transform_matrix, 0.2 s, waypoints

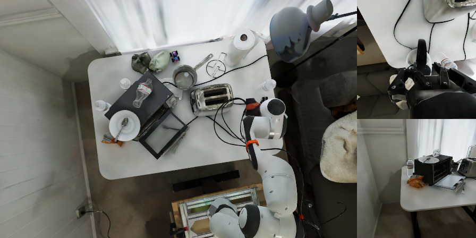R 535 -311 226, -2 -21 -98, 98 -17 2, 59. Camera 502 172 1474, 7 -2 -100, -20 -98 0
matrix: 0.175 0.985 -0.015 0.535 0.963 -0.174 -0.206 -0.311 -0.205 0.021 -0.978 0.226; gripper: 0.059

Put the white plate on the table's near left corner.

matrix: -0.055 0.995 -0.079 0.521 0.977 0.037 -0.209 -0.262 -0.205 -0.088 -0.975 0.286
